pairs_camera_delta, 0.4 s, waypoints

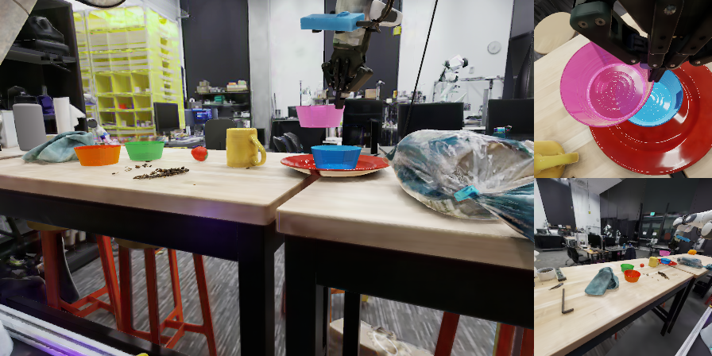R 163 -169 718, -11 92 38, 59 37 -72, 2. Camera 144, -1 -98 -21

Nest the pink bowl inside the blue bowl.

position x=+36 y=+19 z=-25 rotation rx=+2.5 ry=+4.7 rz=+0.7 grip=-2
